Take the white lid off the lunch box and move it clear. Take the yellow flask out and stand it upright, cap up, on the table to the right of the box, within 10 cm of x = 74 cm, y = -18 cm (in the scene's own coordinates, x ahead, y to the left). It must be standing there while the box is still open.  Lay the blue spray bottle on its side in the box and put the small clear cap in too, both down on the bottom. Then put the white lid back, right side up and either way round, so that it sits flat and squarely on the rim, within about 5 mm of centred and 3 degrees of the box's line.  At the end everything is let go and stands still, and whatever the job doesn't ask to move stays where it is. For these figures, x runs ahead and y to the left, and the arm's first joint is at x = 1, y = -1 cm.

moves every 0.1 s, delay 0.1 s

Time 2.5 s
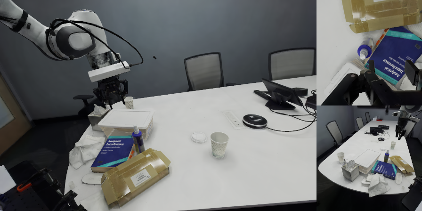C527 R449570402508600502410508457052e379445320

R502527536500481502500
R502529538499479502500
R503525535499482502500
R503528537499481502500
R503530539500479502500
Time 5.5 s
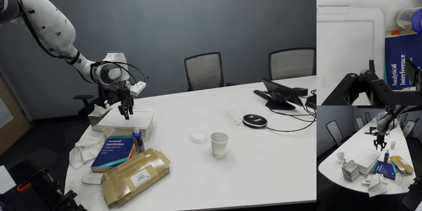C527 R448606440500600500474500403052e397473358

hold
hold
hold
hold
hold
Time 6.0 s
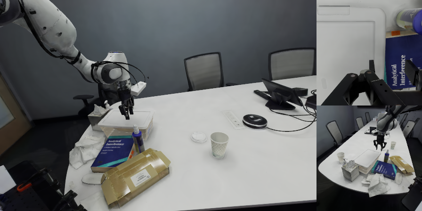C527 R448607441500600499475499403052e397473359

hold
R491504502
R483508504
R471514507
R462519509
R463519508
R465521508501502498500
R470520506502503497500
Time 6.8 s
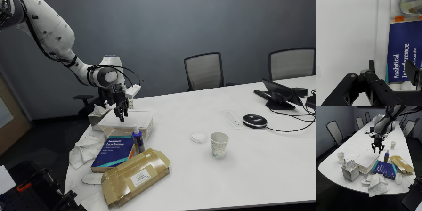C527 R437612444498600498477498403052e396475361

R475519504502503497500
R484513502502503498500
R491513500501503498500
R496513500501503498500
R498514500502503498500
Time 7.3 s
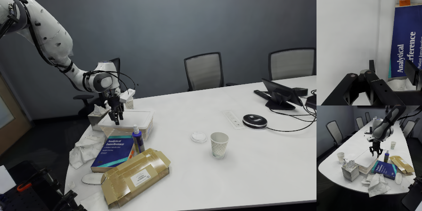C527 R430618446498600498478498403052e394477364

R498514501502503498500
R498511501502503498500
R498510502501503498500
R499509502502503498500
R499510503502503498500
